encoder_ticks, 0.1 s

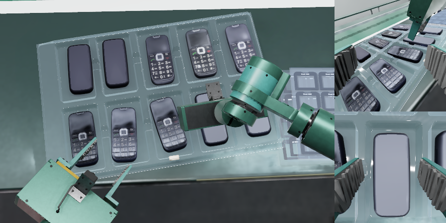R joints -59 88 43 -71 4 76 51, 449 -96 50, 41 5 -91, 15 -99 1, 61. L joints 87 76 -23 -80 83 43 -95, 324 107 128, 80 -55 -25, -60 -77 -21, 73. Camera 25 6 1051, 39 -1 -92, -3 -100 0
1373,3054,2541,1241,2093,2909,2630,61,3034,2912,1787,1139,2987,2539,971,73

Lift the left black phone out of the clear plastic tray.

1404,3084,2534,1231,2099,2946,2605,61,3034,2912,1787,1139,2987,2539,971,72
